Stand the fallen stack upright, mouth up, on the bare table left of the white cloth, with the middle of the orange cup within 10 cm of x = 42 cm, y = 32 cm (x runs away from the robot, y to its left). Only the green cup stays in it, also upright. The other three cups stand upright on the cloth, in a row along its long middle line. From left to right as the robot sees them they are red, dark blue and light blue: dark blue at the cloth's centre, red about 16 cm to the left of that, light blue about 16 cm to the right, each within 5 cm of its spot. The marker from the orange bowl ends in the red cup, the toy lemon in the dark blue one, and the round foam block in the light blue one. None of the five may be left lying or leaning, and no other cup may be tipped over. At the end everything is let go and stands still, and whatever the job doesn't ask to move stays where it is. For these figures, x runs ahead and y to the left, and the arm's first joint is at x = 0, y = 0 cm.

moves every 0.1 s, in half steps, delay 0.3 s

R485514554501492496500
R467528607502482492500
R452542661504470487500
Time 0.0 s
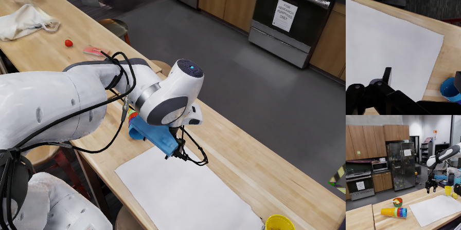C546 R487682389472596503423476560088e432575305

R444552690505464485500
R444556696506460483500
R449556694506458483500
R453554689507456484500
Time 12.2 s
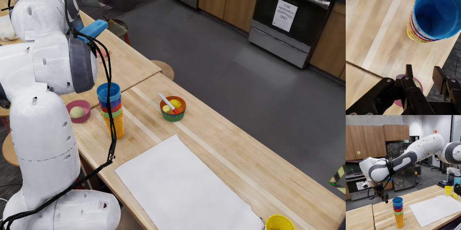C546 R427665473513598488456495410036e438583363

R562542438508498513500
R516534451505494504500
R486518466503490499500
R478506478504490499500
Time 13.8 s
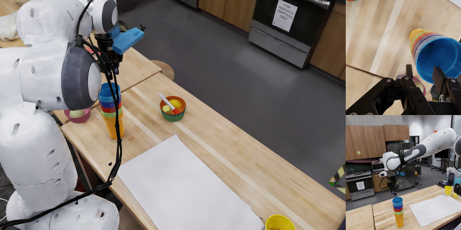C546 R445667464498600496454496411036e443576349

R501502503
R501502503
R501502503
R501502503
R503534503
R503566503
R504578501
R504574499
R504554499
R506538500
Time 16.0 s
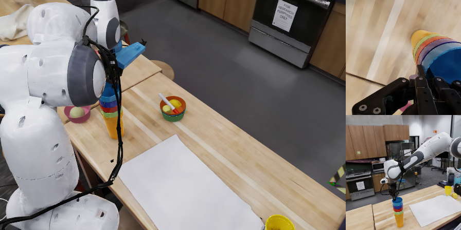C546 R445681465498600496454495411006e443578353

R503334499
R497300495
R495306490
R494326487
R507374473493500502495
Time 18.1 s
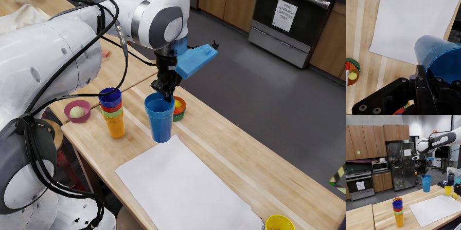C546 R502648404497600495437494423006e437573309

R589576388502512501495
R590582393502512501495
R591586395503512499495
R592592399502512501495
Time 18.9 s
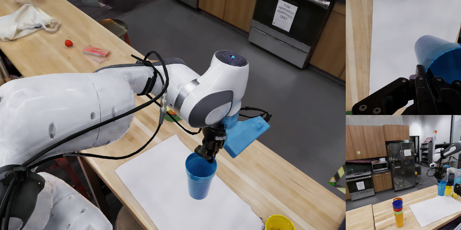C546 R532674368497600497426496433006e439574305

R585614418497508501495
R567604442
R552596464
R525562494
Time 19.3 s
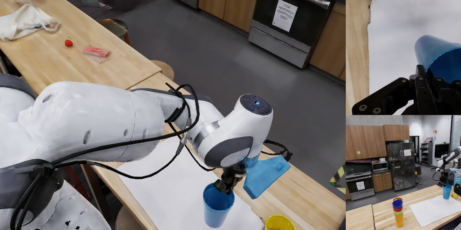C546 R544691352497600497423496436006e447573312

R507532517
R501508523
R500496525
R501492521
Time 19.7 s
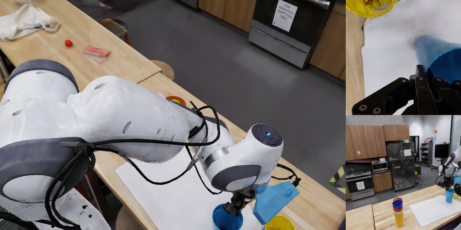C546 R549704347497600495422494437006e455574320

R502492520
R502492520
R502492520
R501492515
R503492511
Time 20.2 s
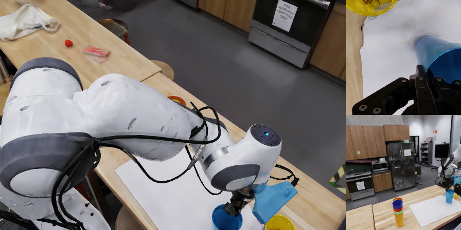C546 R549704348497600495423495437006e456574322

R504492506
R503494503
hold
hold
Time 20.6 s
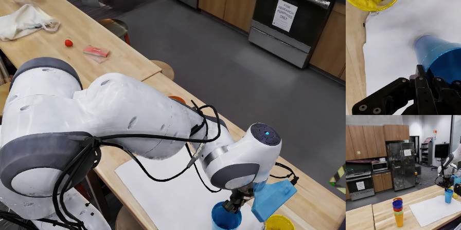C546 R549703350497600497422496438006e456574322

hold
R496500499
R496500499
R496500499
R496500499
R496500499
R496500499
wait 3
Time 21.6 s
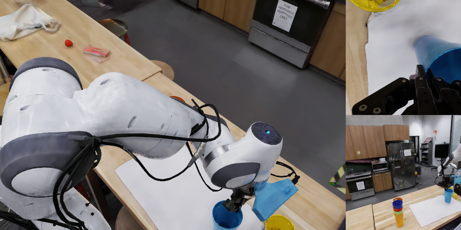C546 R549703350497600497422496438006e456574322

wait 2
R501520498
R499542497
R499542496
R504538495
R509526497
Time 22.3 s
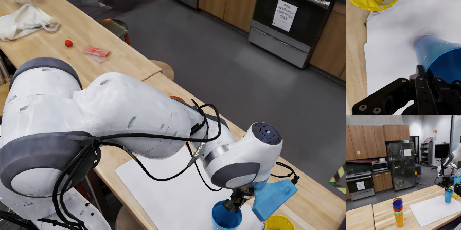C546 R548704350496600498422495438006e456574322

R511520497
R513514500500498494531
R513512500500498494531
R509512499499498496529
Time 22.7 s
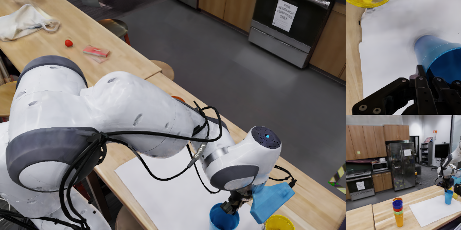C546 R547706350494600497422493438006e457574324

R505510497501500498519
R499462502501500498509
R496414505
R475400525
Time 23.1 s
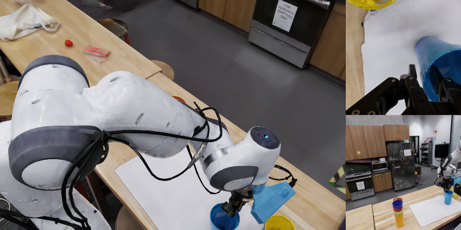C546 R548707350496600497422495437031e457574324

R452400545498498499500
R413418581498496499500
R382436609496494501500
R361446623496492501500
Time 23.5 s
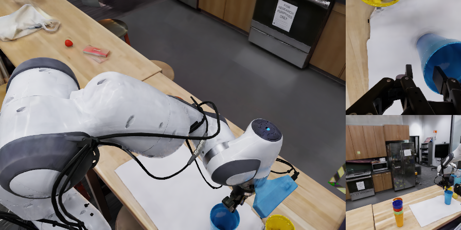C546 R548698354497600499424497435036e453573319

R355448623494492500500
R362446615494492498500
R368446608494492498500
R373450606496490499500
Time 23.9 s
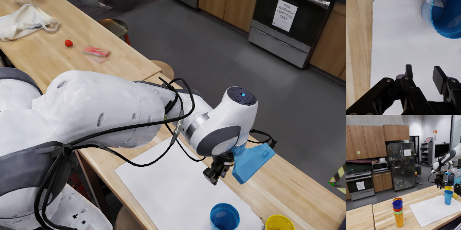C546 R530690375496600499428497431036e445573313

R374452608496490501500
R374456608496490501500
R377456611496492501500
R381454615494492500500
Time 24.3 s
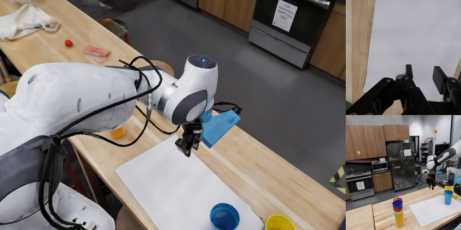C546 R511683394497600499434497424036e441573310

R384456618494490500500
R386462623492490499500
R388468625491492501500
R389474628491492501500
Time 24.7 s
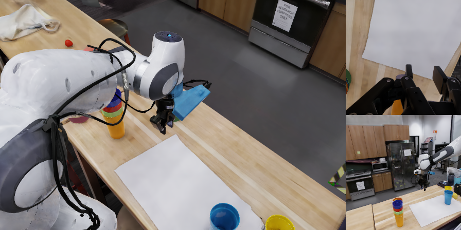C546 R491677413498600500441499419036e440573313

R390478630491492501500
R390484632490492499500
R389488634490494499500
R389498634490496499500
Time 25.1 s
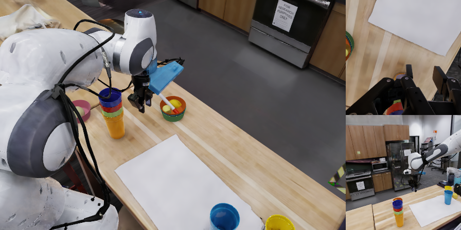C546 R473672433498600500449499414036e441572322

R391504635489496501500
R404514620489500501500
R416522609491502501500
R455518567492504499500
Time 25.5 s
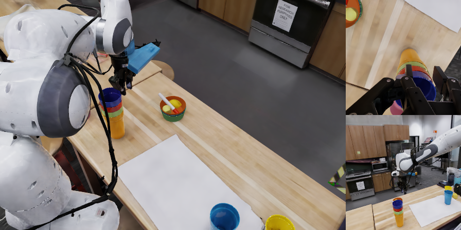C546 R454671452498600500455499411036e442574337

R488512530492506499500
R507502504492508498500
R512494495492508498500
R511492493492508498500
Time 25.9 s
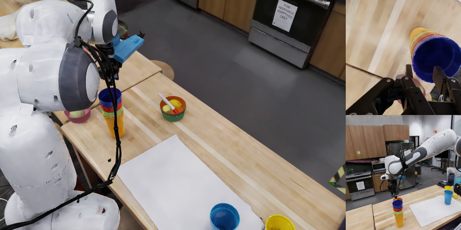C546 R444674465497600499457498410036e442576349

R511492493494508498500
R511494493494508498500
R509496492494508498500
R508496494494506498500
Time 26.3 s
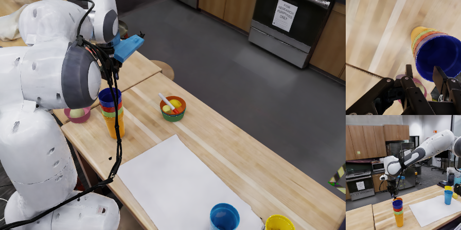C546 R444674465497600498457497410036e442577350

R507498498
R504500499
R504502501
hold
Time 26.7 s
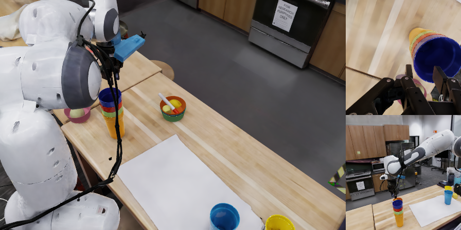C546 R445673464497600496454495411036e442577350

hold
hold
hold
hold
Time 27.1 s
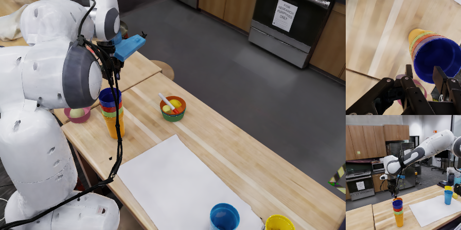C546 R445674464497600496453495412036e443577351

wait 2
R501534504
R502568507
R501582509
R501584511
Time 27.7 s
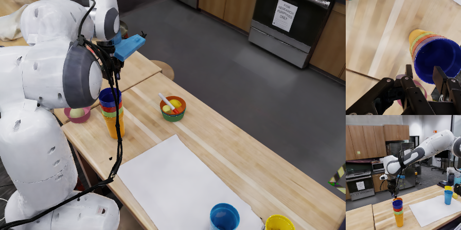C546 R445674464498600495454495411036e443577352

R500566506
R499550504507500498500
R499528502507500498500
R499514502507500498500
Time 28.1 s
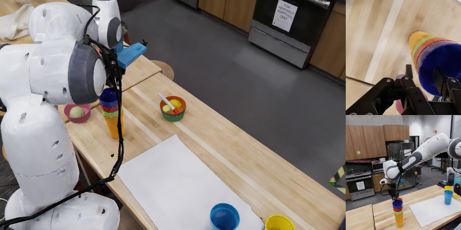C546 R445685465498600493454492412036e443579356

R499508502506500500464
R499508502506500500464
R499508502506500500466
R499508502506500500477
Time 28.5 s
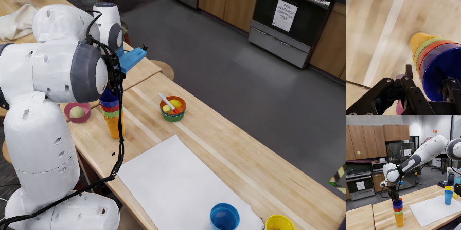C546 R445688465498600493454493412034e443580357

R499508502506500500488
R499508502506500500495
R498508499506500500495
R499508497506500500495
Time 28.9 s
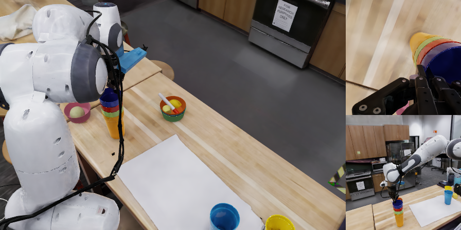C546 R445688465498600493454493411006e443580357

R499452497
R498396499
R500342500
R499304496
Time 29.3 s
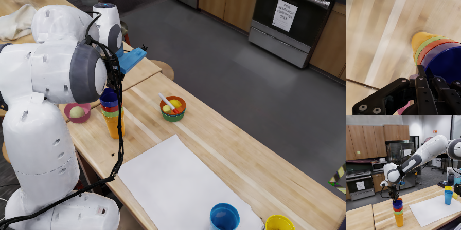C546 R445688465498600495454495411006e443579356

R499302491
R498318487495500503495
R511360474492500504495
R523392463492500504495
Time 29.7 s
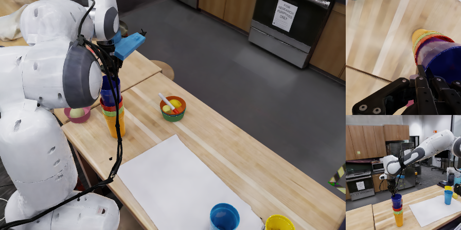C546 R446665466500600499454499411006e442577350

R560428427492500504495
R590448393492498504495
R615476359492496504495
R627498337494496504495
